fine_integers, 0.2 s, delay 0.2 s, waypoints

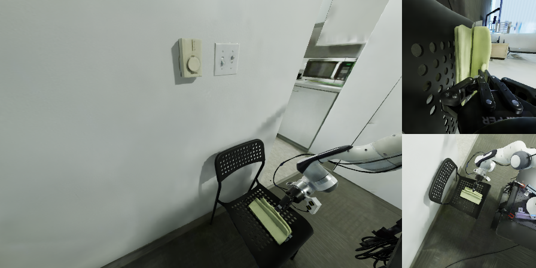R 487 -5 -236, 5 94 -35, 2 35 94, 9. Camera 334 547 492, 76 -41 -51, -48 -88 -1
48664,-502,-23625,642,25589,17747,873

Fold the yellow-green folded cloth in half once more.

48744,-1771,-24827,272,25712,17824,44
